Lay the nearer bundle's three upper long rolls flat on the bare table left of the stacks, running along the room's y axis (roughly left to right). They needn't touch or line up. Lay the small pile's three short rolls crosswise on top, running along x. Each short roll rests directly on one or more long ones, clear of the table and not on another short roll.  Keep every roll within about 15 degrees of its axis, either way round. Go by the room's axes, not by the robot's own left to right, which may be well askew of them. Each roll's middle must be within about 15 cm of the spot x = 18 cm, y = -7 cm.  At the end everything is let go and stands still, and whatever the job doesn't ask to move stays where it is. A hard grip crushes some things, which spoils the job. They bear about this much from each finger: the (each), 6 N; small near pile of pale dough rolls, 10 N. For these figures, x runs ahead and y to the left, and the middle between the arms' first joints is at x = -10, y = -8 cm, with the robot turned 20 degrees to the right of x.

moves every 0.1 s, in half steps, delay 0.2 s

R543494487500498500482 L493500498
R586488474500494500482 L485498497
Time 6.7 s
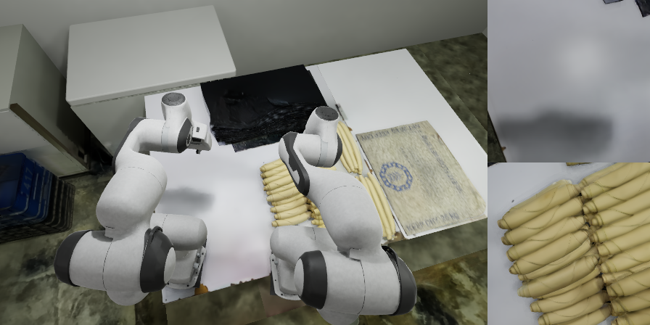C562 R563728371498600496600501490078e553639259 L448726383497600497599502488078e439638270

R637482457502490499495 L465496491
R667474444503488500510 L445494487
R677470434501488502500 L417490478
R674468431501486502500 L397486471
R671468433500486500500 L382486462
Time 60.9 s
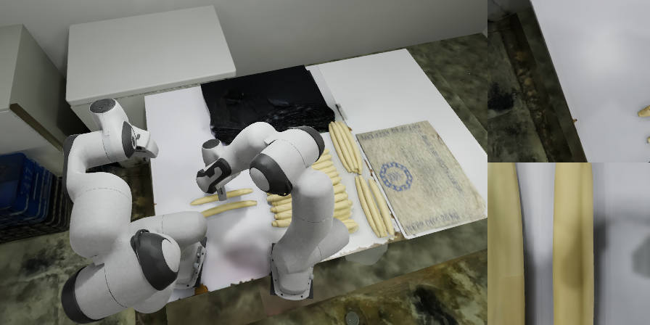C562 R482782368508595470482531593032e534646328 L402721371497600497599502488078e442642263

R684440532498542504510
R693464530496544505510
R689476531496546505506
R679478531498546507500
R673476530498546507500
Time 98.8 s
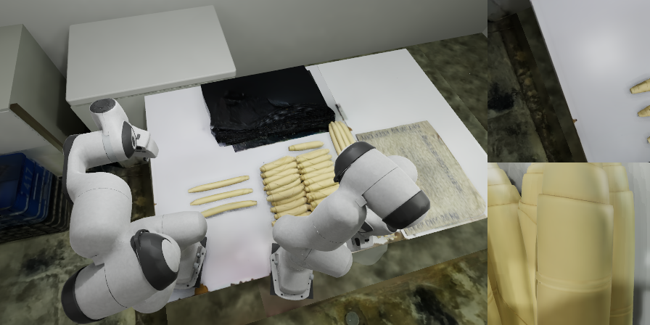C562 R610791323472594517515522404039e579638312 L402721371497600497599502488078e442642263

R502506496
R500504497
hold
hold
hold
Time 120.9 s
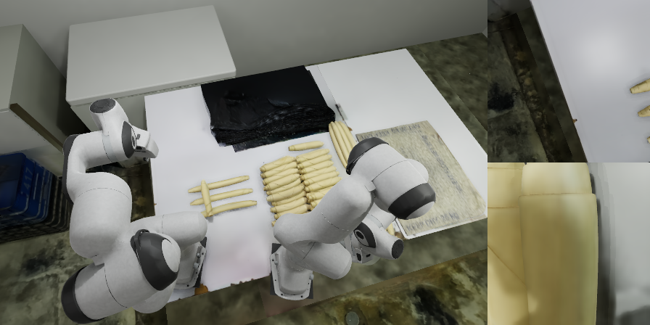C562 R611798318466586537518545413036e590645319 L402721371497600497599502488078e442642263

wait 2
R497502500
R497504500
R496504501
R497504502
R497504502
R497504502
R497504502
R497502502
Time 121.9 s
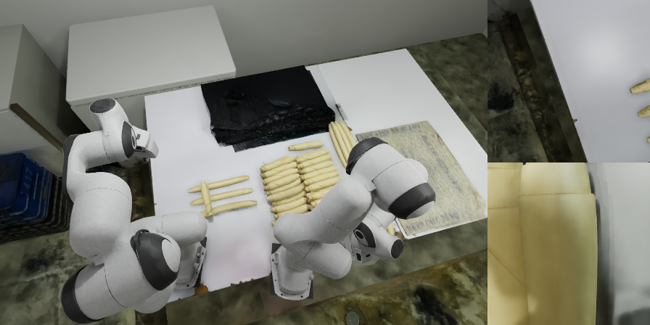C562 R611798318466587537518544412036e590645319 L402721371497600497599502488078e442642263

R497502502
R498502501
R498502501
R496502501
R498502501
R498502501
R498502501
R497502500
R498502501500498500495
R496502501500498500495
R497502500
R498502497
R498502497
R498502497
R498502497
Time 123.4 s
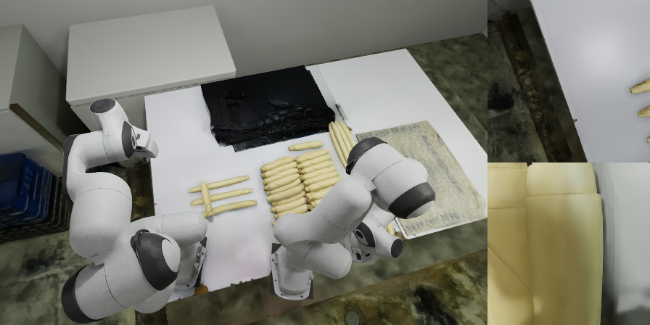C562 R611798318466586537518545412031e590645319 L402721371497600497599502488078e442642263

R498502497
R498502497
R498502497
R498502497
R498502497
R498502497
R498502497
R498502497
R498502497
R498502497
R498502497
R498502497
R498502497
R498502497498500501505
R498502497498500501505
hold
R497500502
R497500502
R497500502
R497500502
R497500502
R497500502
R497500502
R497500502
R497500502
R497500502
R497500502
R497500502
R497500502500500500494
R497500502501500502494
hold
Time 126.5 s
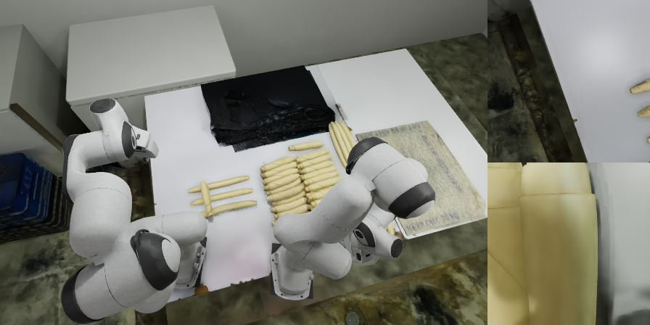C562 R611798318466587537518544412033e590645319 L402721371497600497599502488078e442642263

hold
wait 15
R498500497500500500506
R498500497500500500506
hold
R497498502
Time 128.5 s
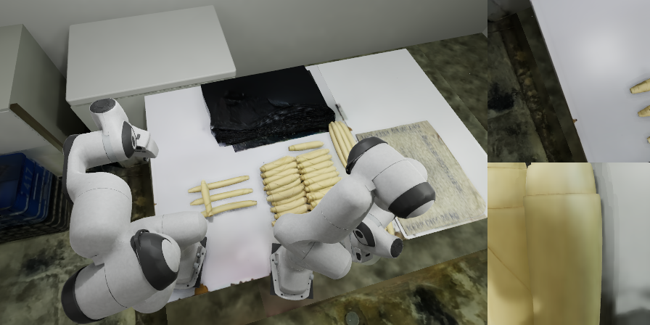C562 R611798318466587536518544412036e590645319 L402721371497600497599502488078e442642263

R497498502
R497498502
R502486496
R507474492
R515454483501500502508
R522434476501500502508
R524422479503504500505
R522414493509506498500
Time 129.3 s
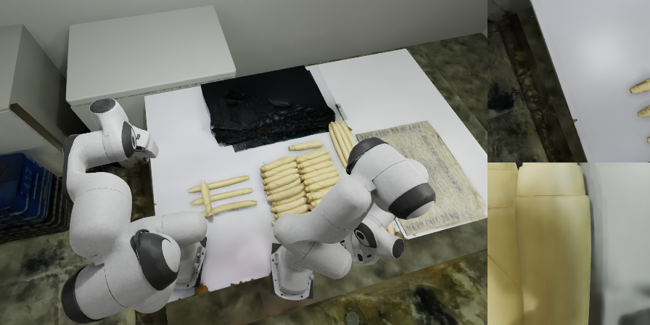C562 R613797314464588533520541411043e589644317 L402721371497600497599502488078e442642263

R506428511510506497500
R492446519512504499500
R480462520510502500500
R478474517507500502500
R480478513
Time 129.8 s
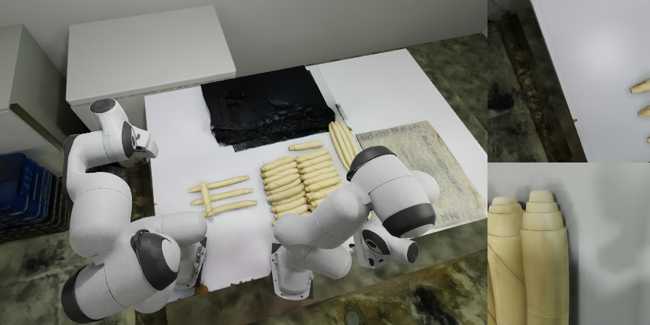C562 R618789311467588535519542411043e585639307 L402721371497600497599502488078e442642263

R483480513
R487478515
R493480518506502498500
R501482517506502498500
R504486512
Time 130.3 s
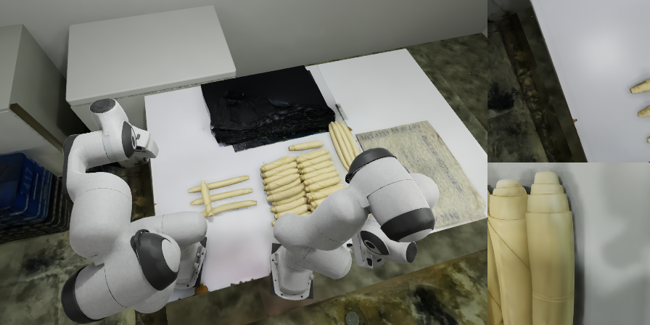C562 R615788312465587535518543412043e582638304 L402721371497600497599502488078e442642263

R506494505
R506500501
R503504498
R502506496
R502506496
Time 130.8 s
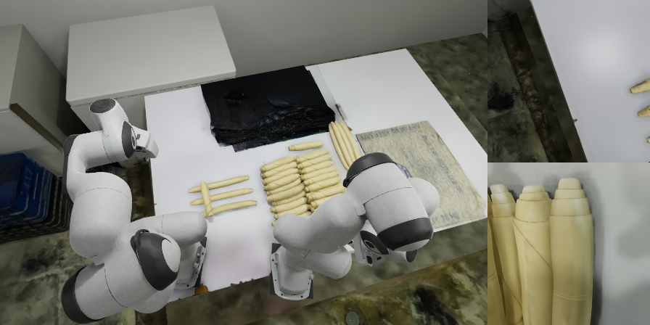C562 R615786313466586537518545412043e580637301 L402721371497600497599502488078e442642263

R502506496
R502506496
R502506496
R502506496
R502506496
R502504496
R504504499
R504502502
R505500504
R505500504
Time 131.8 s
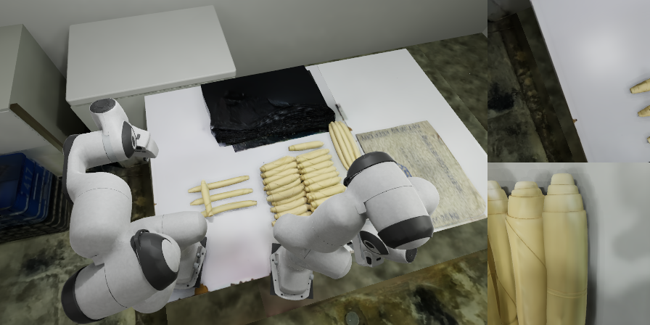C562 R615786313465587536517544412043e581637302 L402721371497600497599502488078e442642263

R504498505
hold
hold
hold
hold
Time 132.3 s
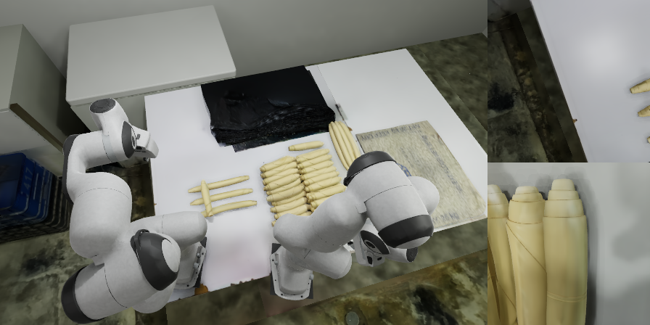C562 R616786313466587536518543412043e581637304 L402721371497600497599502488078e442642263

hold
R519500508493500498500
R539502518485500497500
R572504530472500494500
R595506538461500492500
R607512541454500493500
R612516540453500491500
R593534529459500493500
R576548517465500494500
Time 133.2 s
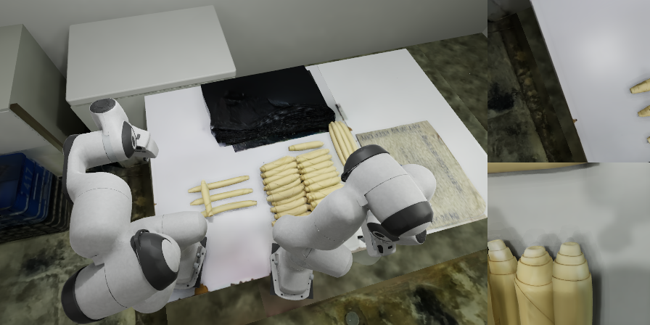C562 R631786321470593520520526405043e583640311 L402721371497600497599502488078e442642263

R550558502475500497500
R531560491483502498500
R520552490490504497500
R513542490496504498500
R513524490
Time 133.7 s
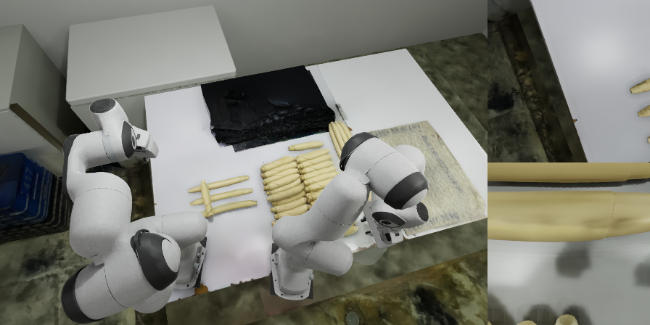C562 R639795324471596504521510403043e589648326 L402721371497600497599502488078e442642263

R514510492
R515500493505504496500
R514496495505504496500
R511496494505502496500
R505496496
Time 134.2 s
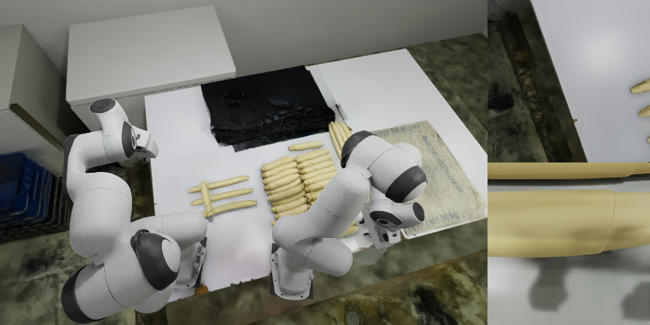C562 R640798323472596504520510403043e591651329 L402721371497600497599502488078e442642263

hold
R498496504
R496496505
R496496505
R497494502
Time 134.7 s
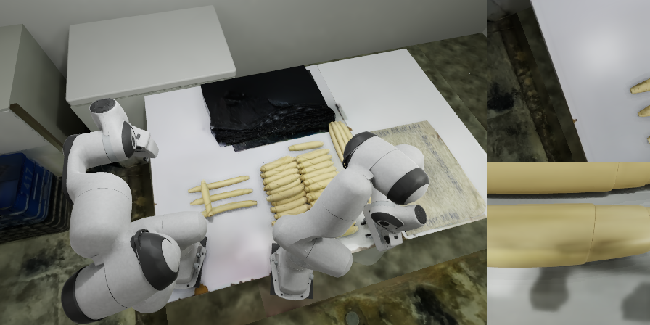C562 R641798323472596505520511403043e592651328 L402721371497600497599502488078e442642263

R498494501
R497496500
R497496500
R496498498
R495498496
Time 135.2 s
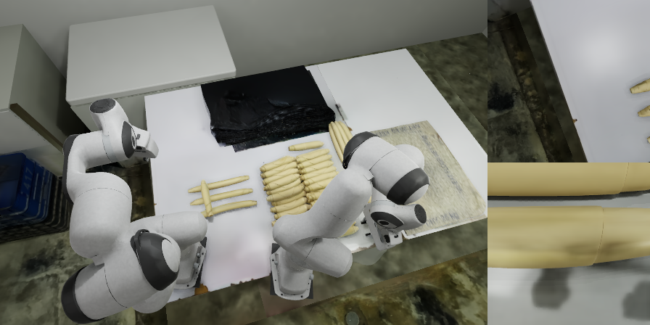C562 R641797323473596505520511403043e592651328 L402721371497600497599502488078e442642263

R495508496
R494516495
R484520495
R475522491
R467520487
R463518485
R466512479
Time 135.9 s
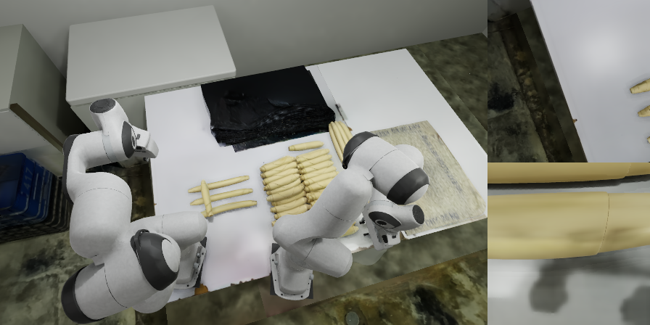C562 R638799323473596506519512403043e592651328 L402721371497600497599502488078e442642263

R469508473
R480504468
R483502462
R484502454
R486504445
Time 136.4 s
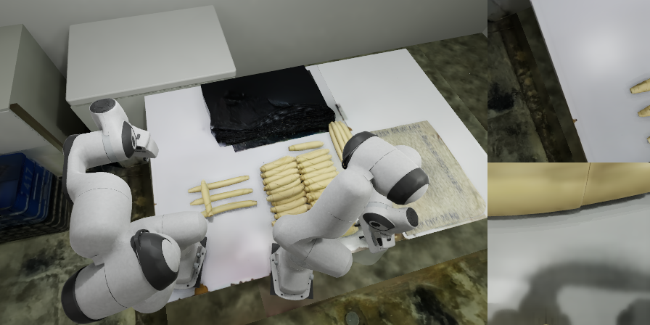C562 R634800320473596505519511402043e591650328 L402721371497600497599502488078e442642263

R488496451
R488486456
R491476466
R493468478
R495458491
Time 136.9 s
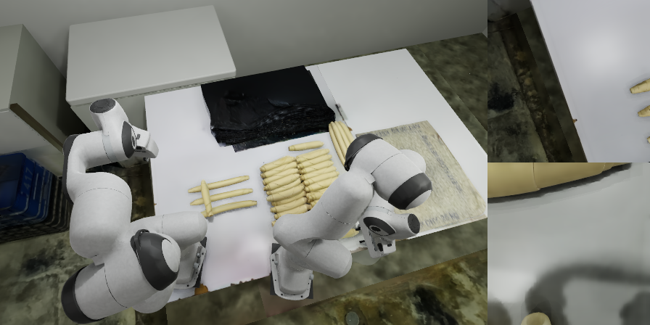C562 R633798314473596506519512402044e591648324 L402721371497600497599502488078e442642263

R495454504
R492452509
R490452510
R489454509
R491454507
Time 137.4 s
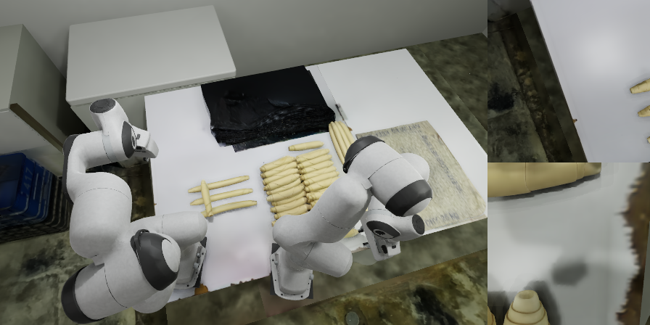C562 R634792313474597505521511403044e587644319 L402721371497600497599502488078e442642263

R491466505
R491478505
R491488502
R492496499496500505500
R493498498495500504500
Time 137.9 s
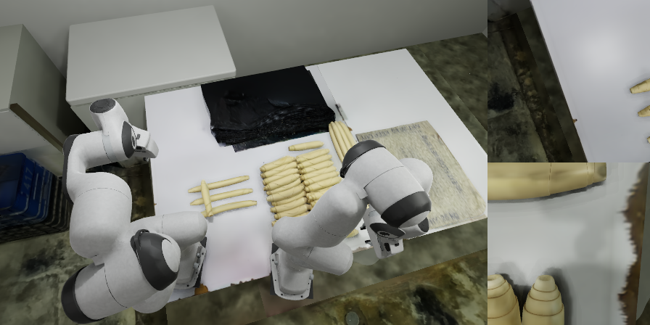C562 R634786314475596507520512403044e583640313 L402721371497600497599502488078e442642263

R496498498495500504500
hold
hold
hold
hold
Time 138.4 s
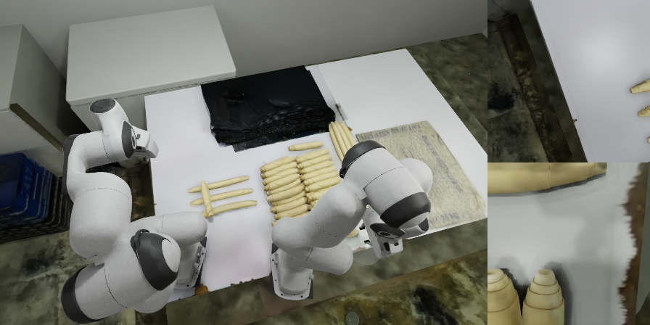C562 R633786314473596505520511403044e582640312 L402721371497600497599502488078e442642263

hold
R504514512500502500500
R506528524500504500500
R507550532500506500500
R511570534498506501500
R516578518
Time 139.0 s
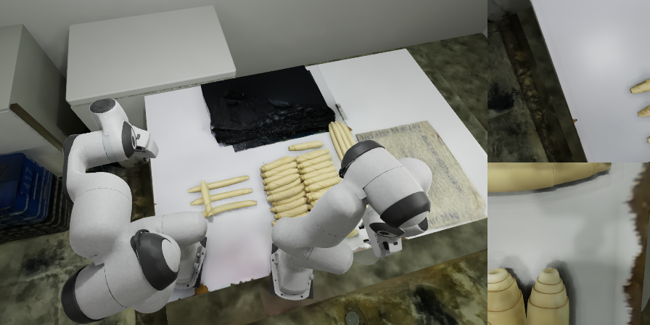C562 R631787318473596508516513402044e584641315 L402721371497600497599502488078e442642263

R520582500494498499500
R520576490493498498500
R519566488
R517550489
R515536493
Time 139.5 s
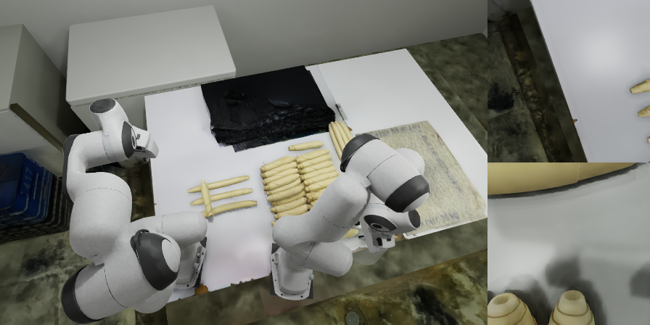C562 R632796320471596507515511402044e588646323 L402721371497600497599502488078e442642263

R515526496
R513522497
R510522497
R510522497
R509522495
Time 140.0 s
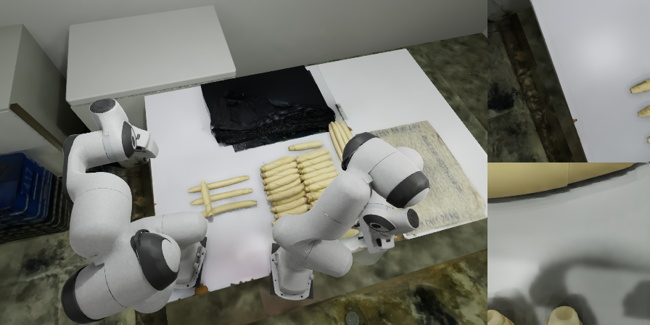C562 R633798320472596506515511402044e590649326 L402721371497600497599502488078e442642263

R506518495
R505512496
R503506498
hold
R500494503
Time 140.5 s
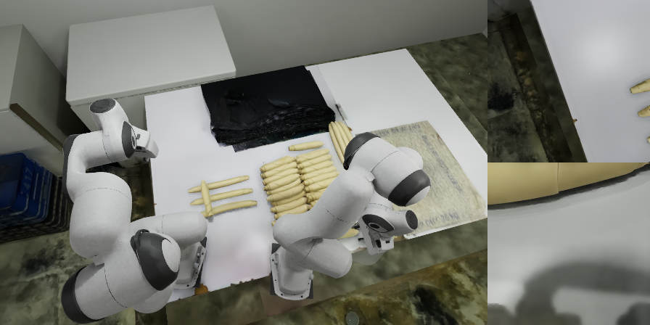C562 R634801319473596505516510402044e592651327 L402721371497600497599502488078e442642263

R500494503
R500494503
R500494503
R500494503
R500494503
R500494503
R500494503
R496494498
R492492496
R490492490
R486492485
R487492480
R488492474
R487492470
R487492464
R487492464
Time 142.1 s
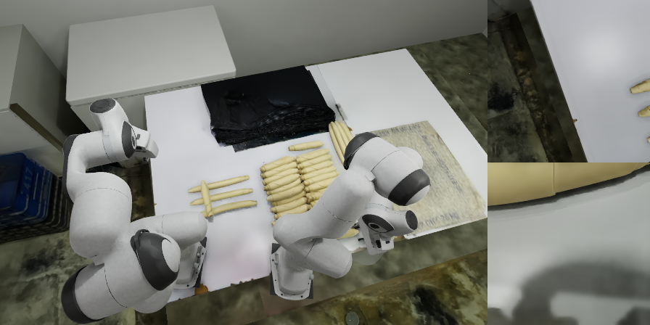C562 R634801319473596506516510402043e593651328 L402721371497600497599502488078e442642263

R489492466
R487492470
R485492474
R484492477
R483492478
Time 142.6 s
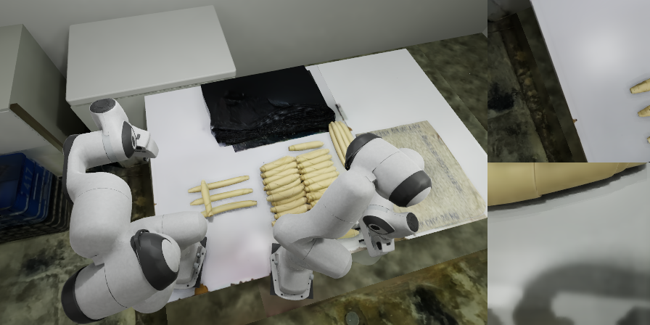C562 R634801317473596506516511402043e593651327 L402721371497600497599502488078e442642263

R484492479
R484492479
R485492484
R487492490
R492492499
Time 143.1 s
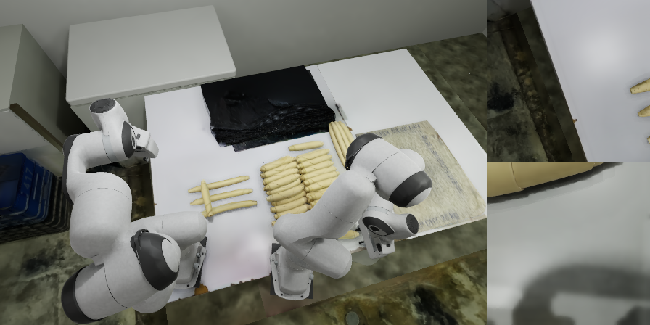C562 R633801314473596505516510402044e593651327 L402721371497600497599502488078e442642263

R498494507
R502494509
R506496511
R507496512
R507496512
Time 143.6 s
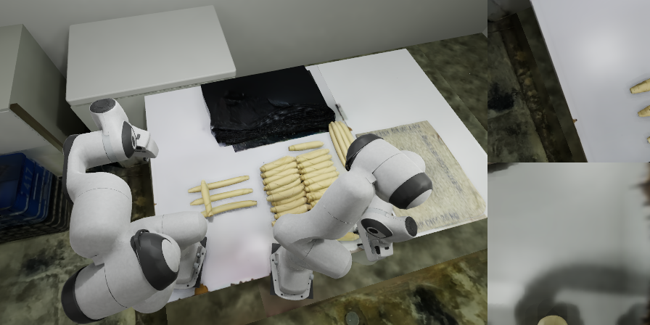C562 R631800313473596505516510402044e593650326 L402721371497600497599502488078e442642263

R506496511
R505498509
R503500508
R504502505
R502504503
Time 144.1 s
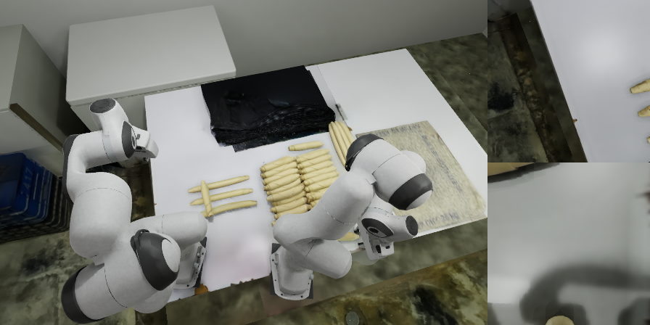C562 R632800314473596506517511402044e592649325 L402721371497600497599502488078e442642263

R502504503
R502504503
R502504503
R501504502
hold
R499504498
R499504498
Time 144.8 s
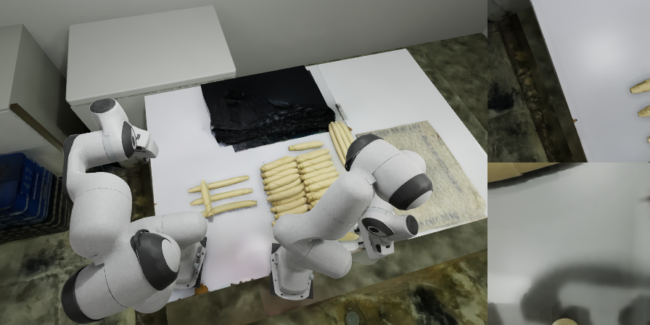C562 R632800315473596506516511402044e592649325 L402721371497600497599502488078e442642263

R499504498
R499490498
R500474500
R496450501
R494426505506502501500
R458422502520514500500
R419426497534524501500
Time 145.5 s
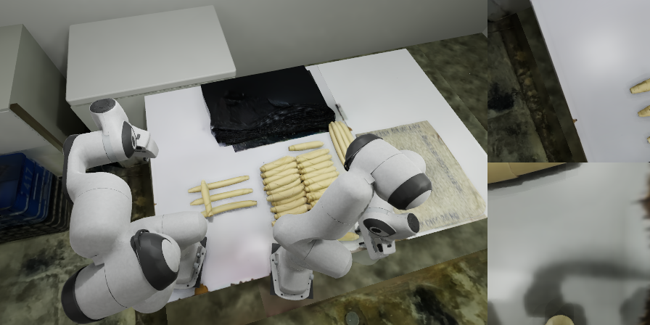C562 R634797314472596502517507402044e590647322 L402721371497600497599502488078e442642263

R395444488540528502500
R388458486542530503500
R405468488540526499500
R423476489535522496500
R451482492525514493500
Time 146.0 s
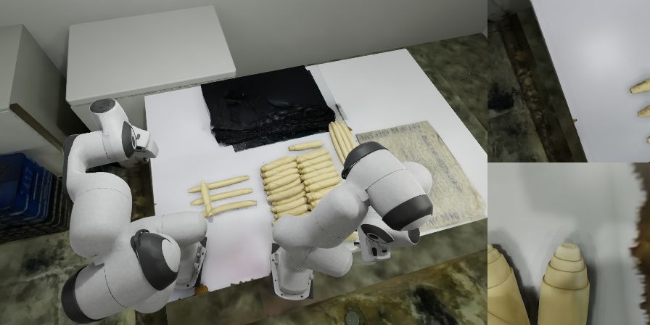C562 R619789312471593523500524403044e582639309 L402721371497600497599502488078e442642263

R470486498518508494500
R486488501512504493500
R493490501509502493500
R493492501509502493500
R492492499509502493500
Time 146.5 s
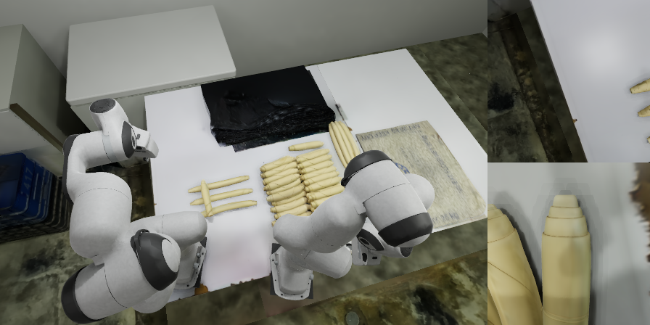C562 R615788312472591529496529405044e579636302 L402721371497600497599502488078e442642263

R493492498508500494500
R495492496505500494500
R498494497
R499496498
hold
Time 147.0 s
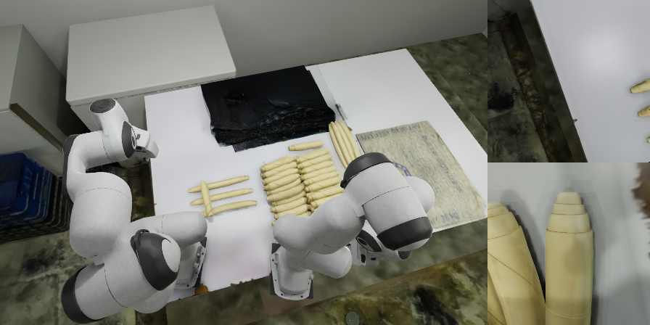C562 R615787312475591533497533406044e579636300 L402721371497600497599502488078e442642263

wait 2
R502504499
R502504499
R502504499
R502504499
R502504499
R502504499
R493512501497500502500
R484518502
R478528504497502502500
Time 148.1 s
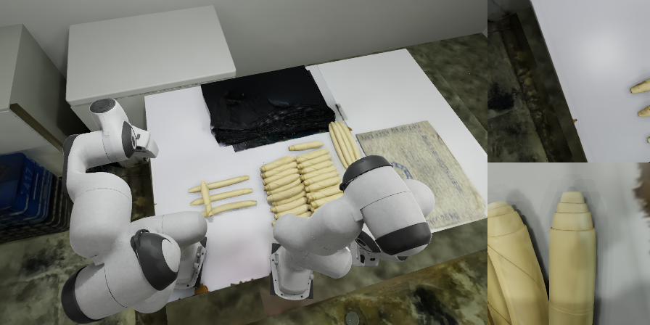C562 R614786312476591534496534406044e578636299 L402721371497600497599502488078e442642263

R472536506
R473542508495498504500
R479544509494496505500
R486542511495496504500
R495540516496496505500
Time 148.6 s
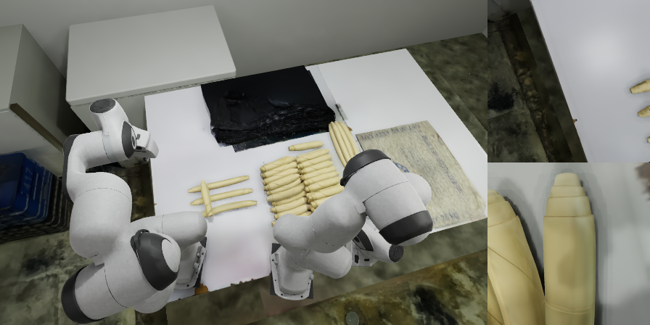C562 R610791312478591535494534406044e581638306 L402721371497600497599502488078e442642263

R499536518
R500534520
R502530519
R501526517
R502520516
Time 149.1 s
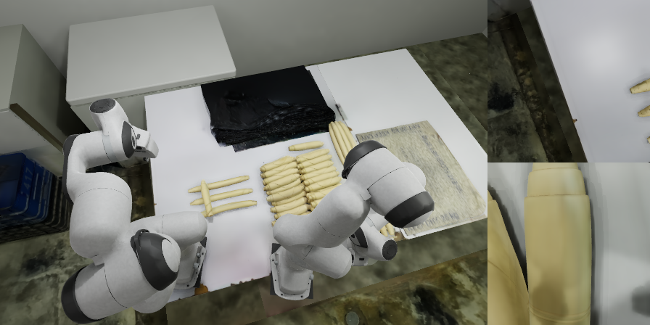C562 R608796313477592533495533406044e585641314 L402721371497600497599502488078e442642263

R503514513
R504510515502498503492
R504508515502498503492
R504508515
R501508514
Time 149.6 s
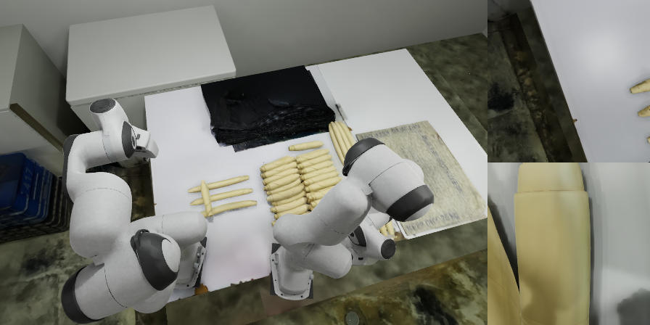C562 R608797313477592532495532405032e587643317 L402721371497600497599502488078e442642263

R501508512
R501508507
R500506503
R500504500
R500502500
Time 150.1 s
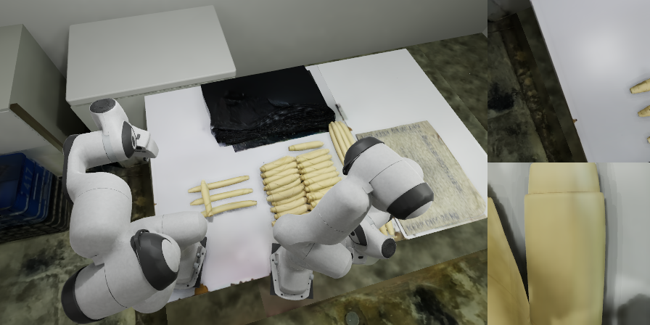C562 R609798315475591533495533406036e587644319 L402721371497600497599502488078e442642263

R498502501
R498502501
hold
hold
hold
